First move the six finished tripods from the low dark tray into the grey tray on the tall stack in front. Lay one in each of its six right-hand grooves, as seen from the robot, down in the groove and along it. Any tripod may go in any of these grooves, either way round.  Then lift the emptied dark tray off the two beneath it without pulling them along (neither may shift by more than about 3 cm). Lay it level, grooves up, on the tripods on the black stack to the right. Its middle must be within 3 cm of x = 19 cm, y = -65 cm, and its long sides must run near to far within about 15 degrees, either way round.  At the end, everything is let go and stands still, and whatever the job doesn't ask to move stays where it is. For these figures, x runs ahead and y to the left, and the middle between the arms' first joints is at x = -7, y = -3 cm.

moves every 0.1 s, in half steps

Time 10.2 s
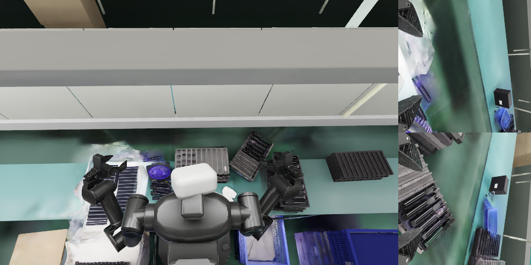C562 R605799369469558575592500538092e571792267 L384799361529558576594498465093e414789253

R491520509493496493460
R483538518486490483460
R472556525473480470460e573476486
R470566527464474459460e606462497
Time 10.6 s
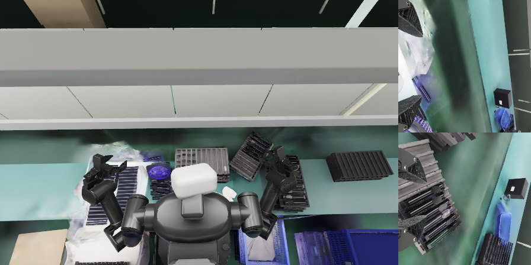C562 R603807373474572564588491546050e580789267 L384799361529558576594498465093e414789253

R464572525460470453472
R462574525458470454482
R466572527460470455493
R472572527460470455500
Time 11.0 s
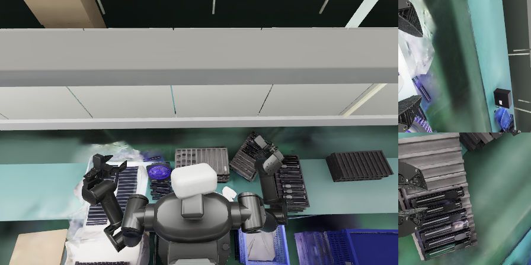C562 R598822378492593536572481567027e596780277 L384799361529558576594498465093e414789253

R482576524462472457500e547448596
R488578525466474461500e522456594
R497564516482486475500
R497550512493496493500
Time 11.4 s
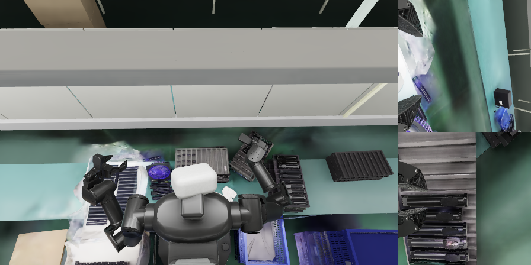C562 R596836382509598518558480579027e600774292 L384799361529558576594498465093e414789253

R501526506
R498508502
R498500502
hold
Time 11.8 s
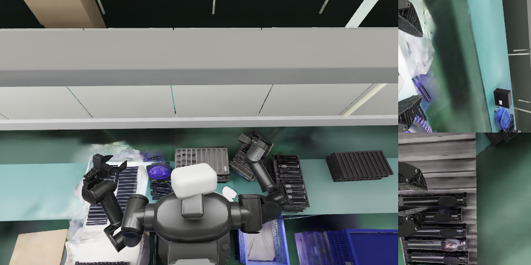C562 R596838382509598518558480579027e599775292 L384799361529558576594498465093e414789253

hold
R496502502
R494504505502498500500
R493502509
R494502505
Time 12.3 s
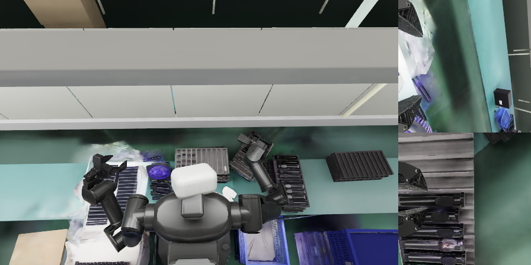C562 R595838383509598519557480579027e598775292 L384799361529558576594498465093e414789253

R498504502
R500508502e508492505
R500510502e508492505
R504506502
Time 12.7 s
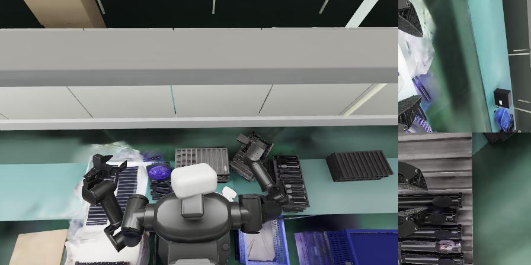C562 R595840384509598519557480579027e599774293 L384799361529558576594498465093e414789253

R504506502
R502508502
R500510502
R500510502
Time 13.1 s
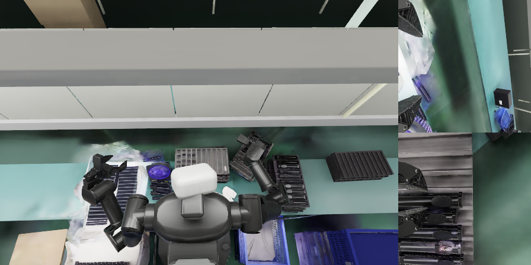C562 R595841384509598519557480580027e598774293 L384799361529558576594498465093e414789253

R502506500
R502506500
R502508502
R500510500
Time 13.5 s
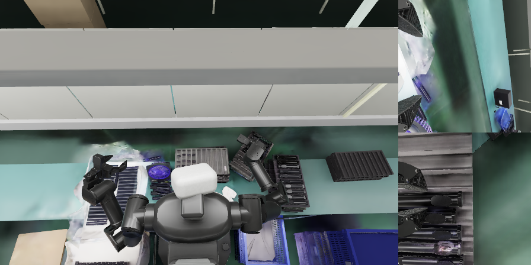C562 R595842384509598519557480579028e598775293 L384799361529558576594498465093e414789253

R500500500
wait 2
R500498498
R502496496
R500498496
hold
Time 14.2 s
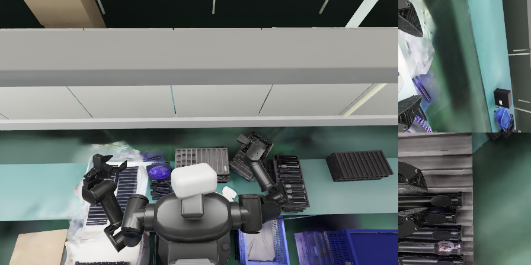C562 R595842384509598519557480579027e598775293 L384799361529558576594498465093e414789253

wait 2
R502502498
R504504500
R502504500498500500487
R502502500498500500487
R502502500500500500490
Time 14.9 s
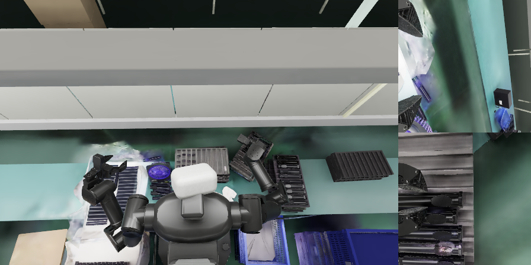C562 R596842384509598518557480580025e598775293 L384799361529558576594498465093e414789253

R500502500500500500490
R500502500500500500490
R500486500
R500470500
R500430502
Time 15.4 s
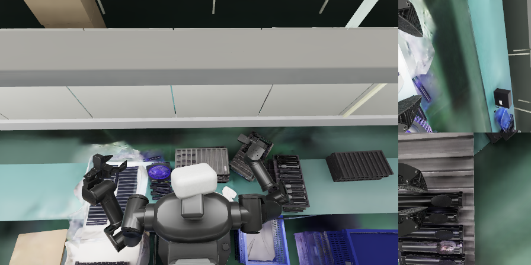C562 R595838383509598517558481580025e600773294 L384799361529558576594498465093e414789253

R500400504502496500490
R495382508504470500490
R486378505504448498490e573422490
R478384496504440498490e573416486
